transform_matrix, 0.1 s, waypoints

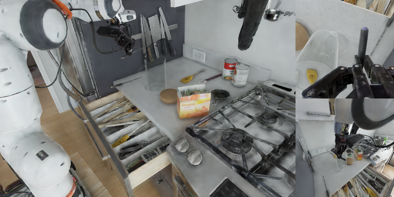R 573 322 250, 22 3 -97, -14 99 0, 11. Camera 48 -482 591, 50 66 -56, 75 -66 -10
matrix: -0.965 -0.144 0.220 0.573 -0.141 0.990 0.030 0.322 -0.222 -0.002 -0.975 0.250; gripper: 0.011

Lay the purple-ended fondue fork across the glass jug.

matrix: -0.961 -0.186 0.206 0.628 -0.184 0.982 0.031 0.240 -0.208 -0.008 -0.978 0.255; gripper: 0.000
